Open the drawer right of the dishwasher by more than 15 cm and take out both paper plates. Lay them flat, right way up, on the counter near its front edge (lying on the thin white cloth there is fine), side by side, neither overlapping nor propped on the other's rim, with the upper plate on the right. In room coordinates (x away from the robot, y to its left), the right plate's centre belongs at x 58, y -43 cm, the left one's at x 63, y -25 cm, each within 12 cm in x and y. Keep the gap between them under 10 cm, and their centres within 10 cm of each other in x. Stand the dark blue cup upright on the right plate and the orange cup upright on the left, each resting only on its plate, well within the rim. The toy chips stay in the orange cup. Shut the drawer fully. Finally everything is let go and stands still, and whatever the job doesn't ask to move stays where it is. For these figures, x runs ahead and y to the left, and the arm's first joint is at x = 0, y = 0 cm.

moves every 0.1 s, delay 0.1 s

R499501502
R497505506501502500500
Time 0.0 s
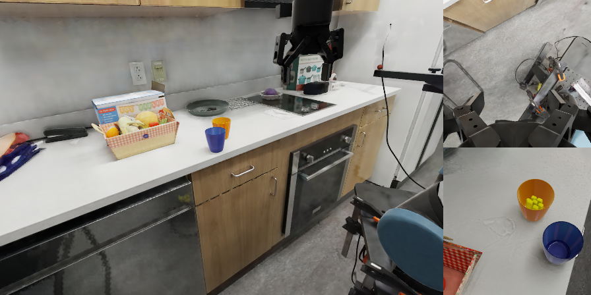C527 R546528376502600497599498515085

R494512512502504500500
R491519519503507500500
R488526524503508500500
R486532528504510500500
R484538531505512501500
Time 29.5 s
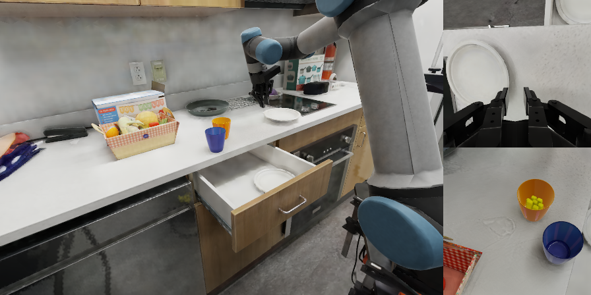C527 R536572483518597517421525444021

R424501424489501516500
R430498419487501515500
R438497418486501513500
R438496415485502513500
R472498458492501506500
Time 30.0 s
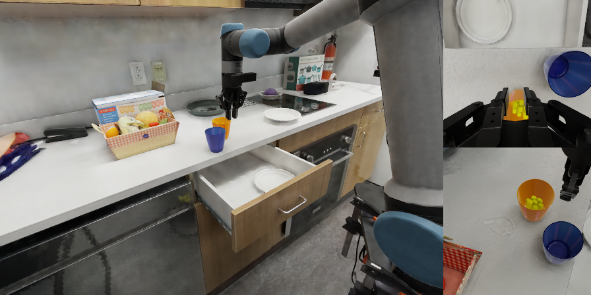C527 R501570443492600496418491444021

R494501488
R500502497
R500502498
R500502498
R500502498
R500502499
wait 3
R499507498
R499512497
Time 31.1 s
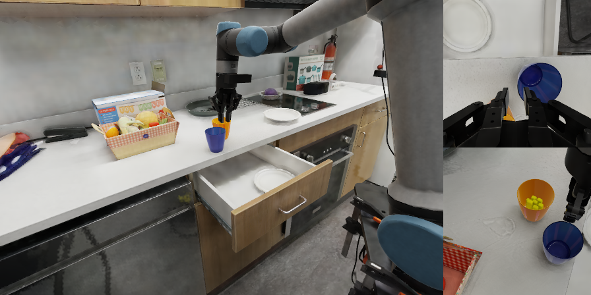C527 R499570441491599494418489444021

R498515497
R498515498
R498516498
R498516498
R498515499
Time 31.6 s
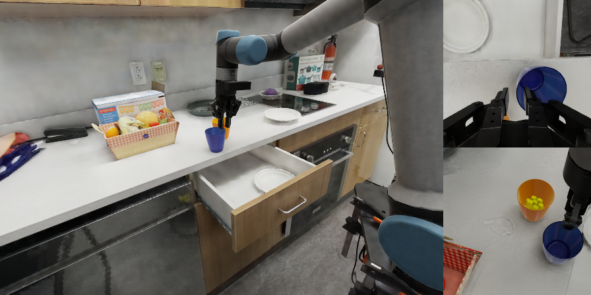C527 R498577439491599494418489444021

R498513499
R499511499
R499510499
R499507500
R499504500
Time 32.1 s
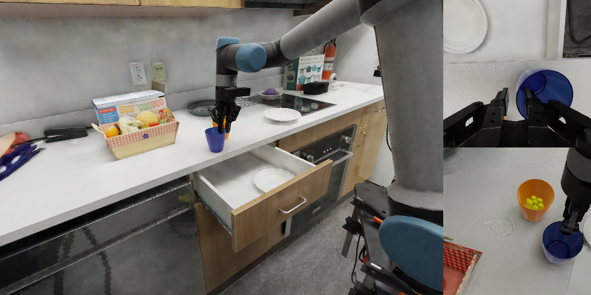C527 R498581439491599494418489444021

R499502500500500500478
R499501500500500500478
R500500500500500500480
R500500500500500500495
R500499500500500500495
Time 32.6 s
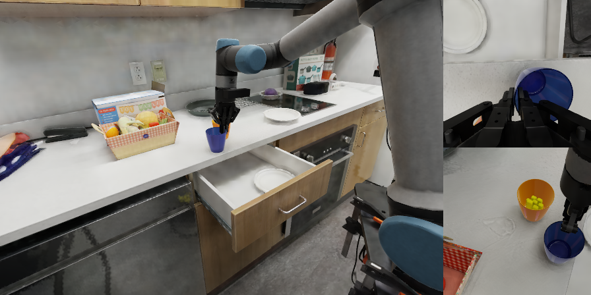C527 R498581439491599494418489444005

R500499500500500500495
R500493500
R500487500
R500488500
R500487501
R500484501
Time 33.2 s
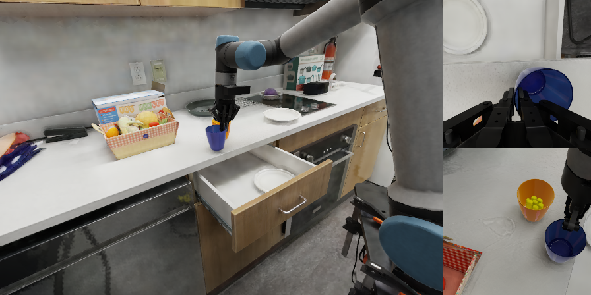C527 R498579439491599493418489445005

R500486501
R500485501
R499484501
R500485501
R500485501
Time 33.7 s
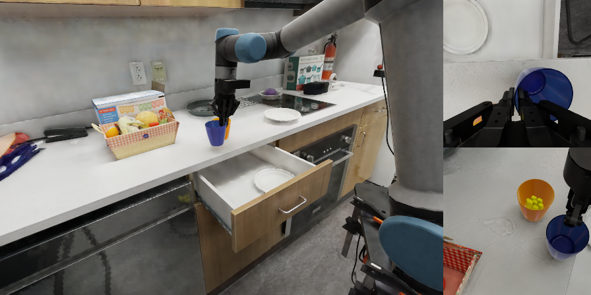C527 R498574439491599493418489445005

R500483502
R500485502
R500485501
R500484501
R500485501
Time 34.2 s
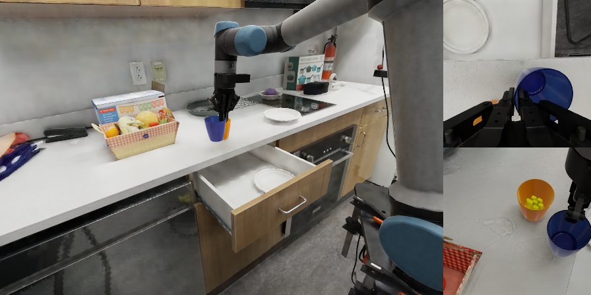C527 R498569439491599493418489445005

R500485502
R500483501
R500485501
R500485501
R500483501
